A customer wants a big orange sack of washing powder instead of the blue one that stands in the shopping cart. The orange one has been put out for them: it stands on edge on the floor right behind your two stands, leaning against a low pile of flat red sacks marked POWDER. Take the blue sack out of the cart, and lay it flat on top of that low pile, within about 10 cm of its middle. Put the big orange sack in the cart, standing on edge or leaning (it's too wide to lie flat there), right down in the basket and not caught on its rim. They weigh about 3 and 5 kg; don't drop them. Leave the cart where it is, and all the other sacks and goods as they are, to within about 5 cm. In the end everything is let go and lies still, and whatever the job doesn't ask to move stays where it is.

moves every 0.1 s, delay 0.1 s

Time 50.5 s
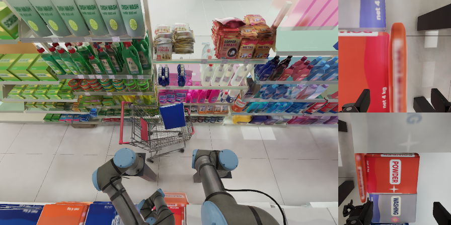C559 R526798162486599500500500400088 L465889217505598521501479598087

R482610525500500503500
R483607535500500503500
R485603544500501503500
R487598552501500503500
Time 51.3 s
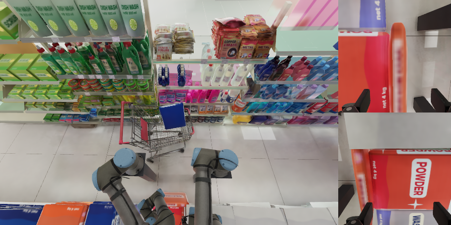C559 R516869192479598501499501400088 L465889217505598521501479598087

R497558572
R499551570500500503500
R500542567
R501535562501500503500
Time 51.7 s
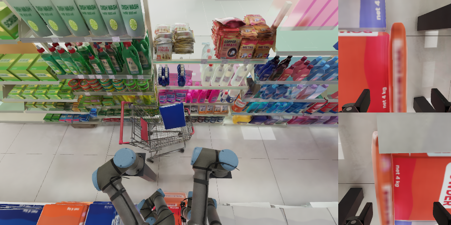C559 R516890217476597501499501400088 L465889217505598521501479598087

R502527555
R502522548
R502516539
R501511529
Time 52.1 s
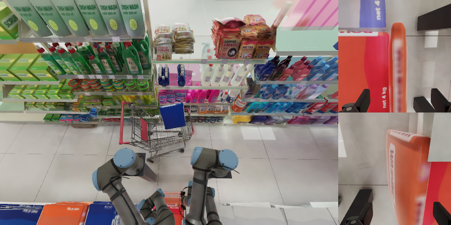C559 R517900238475597502499502400088 L465889217505598521501479598087

R500506517
R500503508
R500501502
hold
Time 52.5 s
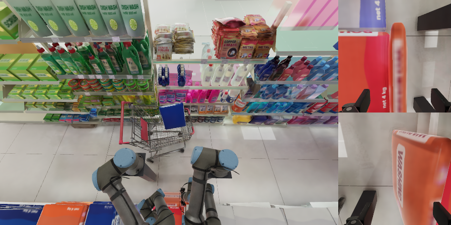C559 R517902242475597502499502400088 L465889217505598521501479598087

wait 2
L499506501
L499512502
L498517504
L498517505
L498517505
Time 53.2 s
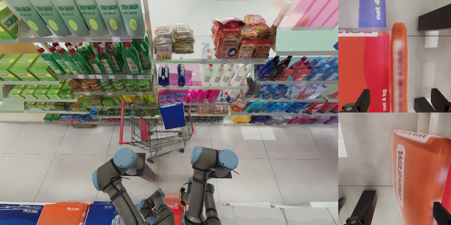C559 R517902242474597502499502400088 L464893217506598521501479598087

L499517504501500500500
L499517504
L499517505
L497517505
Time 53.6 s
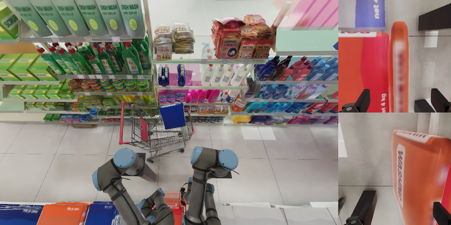C559 R517902242474597502499502400088 L464899219506597522501478598087

L498517505
L498517505
L499517505
L499517505
